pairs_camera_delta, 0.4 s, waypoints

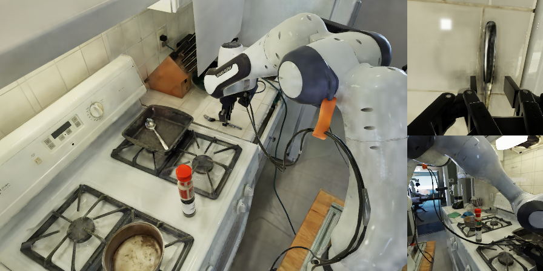R 98 -63 1121, 2 71 70, -40 65 -65, 39. Camera 783, 0 -70 -71

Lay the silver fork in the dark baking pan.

position x=+0 y=+6 z=+9 rotation rx=+1.0 ry=-0.6 rz=+0.6 grip=-3
